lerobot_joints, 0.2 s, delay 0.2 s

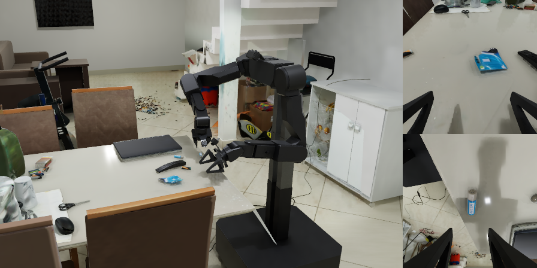R joints -70 17 107 -94 -71 -5 88, 349 -68 68, -9 -32 -94, 98 -22 -2, 45. L joints -5 -4 1 105 5 -1 -33, 435 216 82, 92 -4 -40, -4 -100 0, 99. Camera 994 1682 813, -33 -88 -34, -94 35 0
{"right_j1.pos": -70.4, "right_j2.pos": 17.0, "right_j3.pos": 107.3, "right_j4.pos": -93.9, "right_j5.pos": -71.3, "right_j6.pos": -5.4, "right_j7.pos": 88.5, "right_grip.pos": 45, "left_j1.pos": -5.3, "left_j2.pos": -4.4, "left_j3.pos": 0.5, "left_j4.pos": 105.1, "left_j5.pos": 5.1, "left_j6.pos": -0.9, "left_j7.pos": -33.3, "left_grip.pos": 99}

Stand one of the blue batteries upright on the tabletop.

{"right_j1.pos": -73.2, "right_j2.pos": 14.6, "right_j3.pos": 113.6, "right_j4.pos": -92.1, "right_j5.pos": -73.8, "right_j6.pos": -6.7, "right_j7.pos": 84.0, "right_grip.pos": 46, "left_j1.pos": -5.3, "left_j2.pos": -4.4, "left_j3.pos": 0.5, "left_j4.pos": 105.1, "left_j5.pos": 5.1, "left_j6.pos": -0.9, "left_j7.pos": -33.3, "left_grip.pos": 99}
